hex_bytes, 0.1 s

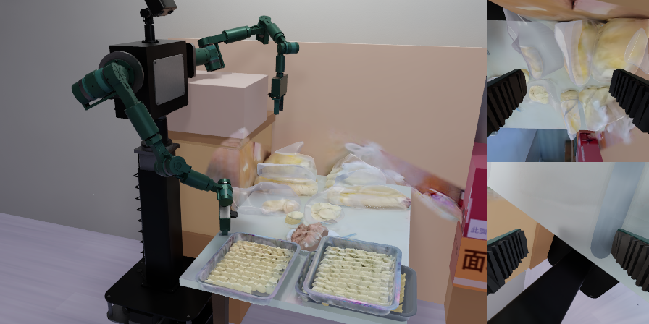R -82 926 1743, -3 86 51, 6 51 -86, 80. L 174 514 2163, -1 100 -1, 31 1 95, 80. Camera 967, 0 34 94, 100 0 0

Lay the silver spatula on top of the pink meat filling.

7ED80D7F98097F67DB000800800800800800800000
